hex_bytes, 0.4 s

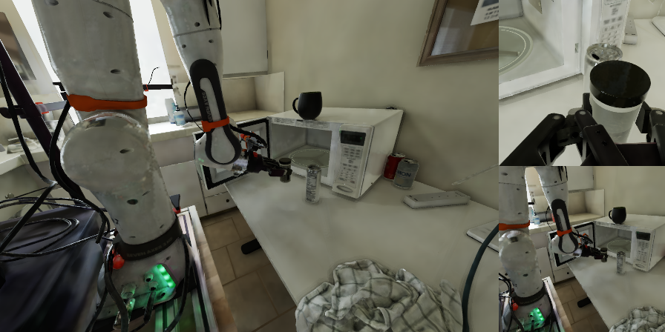R 119 306 611, 92 35 17, 18 -1 -98, 44. Camera 468, -4 42 91, 100 9 0

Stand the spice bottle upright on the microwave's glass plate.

8655F38E58DD8087B2F4F
